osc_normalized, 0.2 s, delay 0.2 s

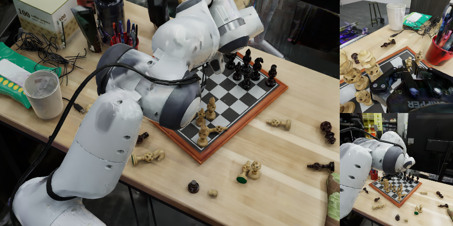R 558 119 64, -52 68 -52, 80 60 -1, 20. Camera -239 -382 1156, 51 29 -81, 48 -88 -1

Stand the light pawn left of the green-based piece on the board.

[-0.005, -0.005, 0.004, 0.000, 0.000, 0.015, 0.19]
